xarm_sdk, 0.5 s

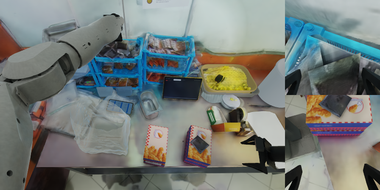R 311 -394 190, 19 58 -79, 95 -30 1, 90. L 919 267 351, 54 37 -75, 36 -91 -18, 88. Base. Head 0 55. Camera 161 60 849, 58 0 -82, 0 -100 0
right.set_servo_cartesian([311.5, -394.1, 189.6, 179.1, -37.4, 72.9])
right.set_gripper_position(848)
left.set_servo_cartesian([918.7, 266.7, 351.1, -166.4, -39.1, 12.9])
left.set_gripper_position(830)
base.move(0.0, 0.0, 0.0)
head.move(0.0, 54.6)

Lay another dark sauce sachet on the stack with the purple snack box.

right.set_servo_cartesian([311.5, -394.3, 189.5, 179.1, -37.4, 72.9])
right.set_gripper_position(850)
left.set_servo_cartesian([919.1, 267.0, 341.3, -166.3, -39.3, 12.9])
left.set_gripper_position(850)
head.move(0.0, 54.7)
